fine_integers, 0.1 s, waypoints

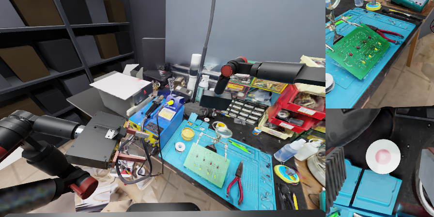R 608 -285 74, 20 -6 -98, -33 -95 0, 45. L 286 61 237, -5 -94 -34, -100 5 1, 70. Base. Camera 107 3 530, 77 -1 -64, -1 -100 0
60804,-28457,7397,30531,-5122,3186,4455,28649,6087,23722,14246,-14809,9877,7000,0,0,0

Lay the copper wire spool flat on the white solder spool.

60883,-28379,7151,30567,-5054,3237,4484,28643,6066,23751,14183,-14750,9939,7000,-4,-1,-5
